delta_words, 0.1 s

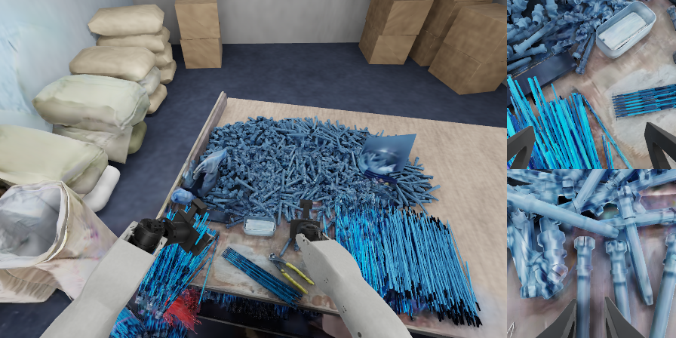R 181 857 474, 5 77 64, 100 0 -8, 22. L -163 715 378, 45 76 46, 72 1 -70, 89. Base. Camera 873, 0 75 66, 100 0 0

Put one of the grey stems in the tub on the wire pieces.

R left 1 open 1 L right 0 tipaway 0 close 1 B500500500
